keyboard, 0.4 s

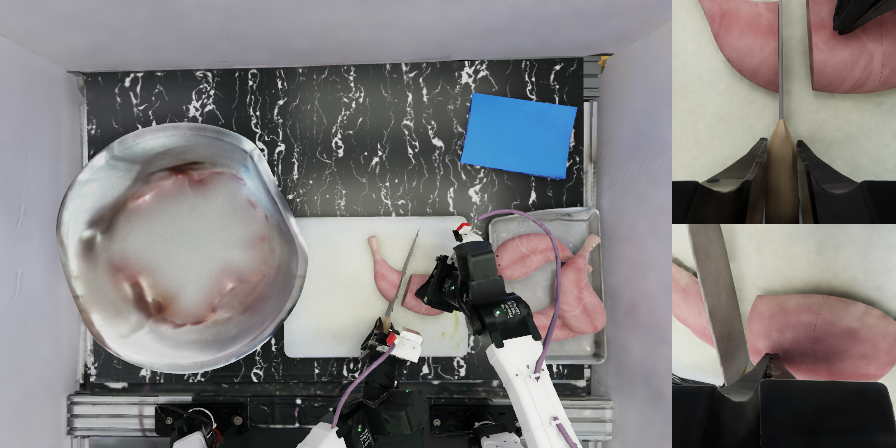R 173 796 -154, -31 95 9, 90 32 -30, 0. L 97 807 -229, 25 60 76, 94 5 -35, 20. Camera 852, -1 100 -2, 100 1 0

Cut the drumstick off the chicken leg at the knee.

L> x20
